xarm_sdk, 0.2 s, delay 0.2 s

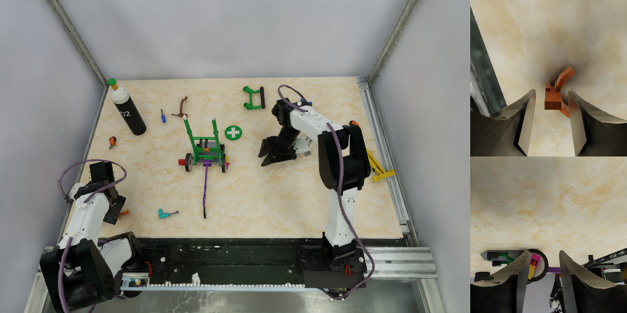R 331 -112 53, -13 28 -95, -97 -22 7, 34. L 144 399 31, 9 48 -87, 98 -19 0, 39. Camera -158 -46 946, 49 4 -87, 1 -100 -4
right.set_servo_cartesian([331.1, -112.0, 52.6, 175.8, 17.2, -78.7])
right.set_gripper_position(327)
left.set_servo_cartesian([143.9, 398.6, 31.0, -179.8, -29.2, 78.8])
left.set_gripper_position(377)

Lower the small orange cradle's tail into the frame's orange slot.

right.set_servo_cartesian([331.1, -112.0, 52.7, 175.7, 17.2, -78.8])
right.set_gripper_position(331)
left.set_servo_cartesian([145.0, 397.1, 30.6, -180.2, -28.8, 78.8])
left.set_gripper_position(381)
